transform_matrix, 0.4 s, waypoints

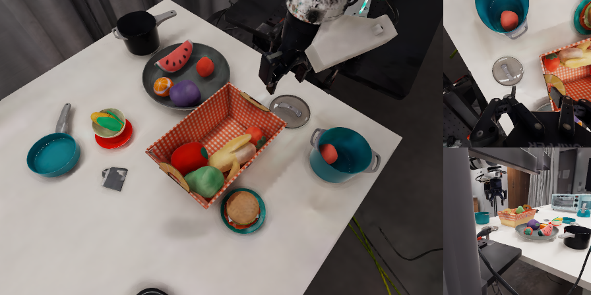R 446 31 155, 1 -2 -100, 88 -47 2, 71. Camera 811 119 550, -37 -26 -89, -56 83 0
matrix: 0.466 0.885 0.013 0.446 0.885 -0.465 -0.024 0.031 -0.015 0.023 -1.000 0.155; gripper: 0.071

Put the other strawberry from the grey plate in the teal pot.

matrix: 0.747 0.665 -0.007 0.419 0.665 -0.747 -0.004 -0.128 -0.008 -0.002 -1.000 0.137
